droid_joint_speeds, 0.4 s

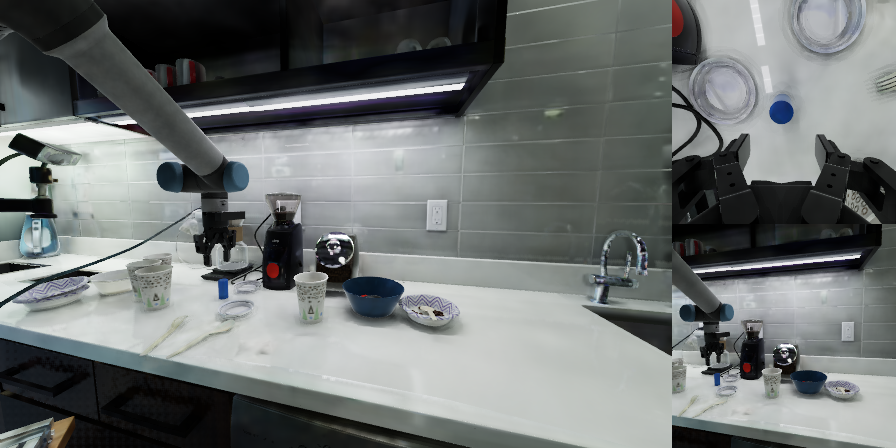R joints -138 -65 98 -123 -90 97, 361 506 124, 0 0 -100, -82 -57 0, 58. Camera 307 -313 310, 52 85 -10, 85 -52 0

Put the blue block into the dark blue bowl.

[-0.04, 0.05, 0.07, -0.12, 0.00, -0.04, 0.32]
